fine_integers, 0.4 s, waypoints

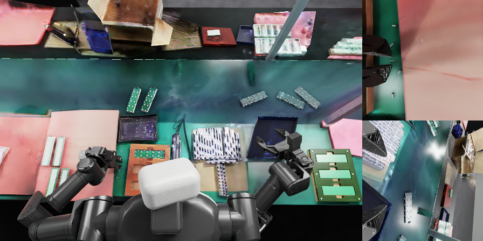R 381 -446 237, 77 31 -56, 37 -93 -1, 92. L 281 303 13, -2 -18 -98, 100 -9 0, 14. Camera 38 -44 1337, 35 0 -94, -2 -100 -1
38099,-44567,23733,-25767,-4864,-13606,9240,28108,30296,1328,22316,20310,-2027,1386

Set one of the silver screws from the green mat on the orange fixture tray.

38099,-44567,23733,-25767,-4864,-13606,9240,28105,30096,1128,22304,20307,-2026,1327
